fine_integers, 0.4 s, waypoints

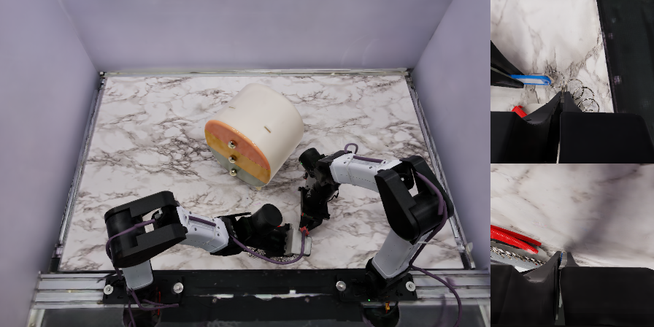R 158 -125 14, -25 31 -92, -17 -95 -27, 4. L 98 -95 25, -6 -84 -55, -98 15 -12, 3. Camera -164 38 965, 49 0 -87, -1 -100 0
15796,-12470,1402,-28105,1929,4012,351,9801,-9532,2465,14495,-17928,9111,319

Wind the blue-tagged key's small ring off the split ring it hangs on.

15721,-12487,1421,-28650,2015,4076,0,9628,-9813,2506,13641,-17053,9676,0
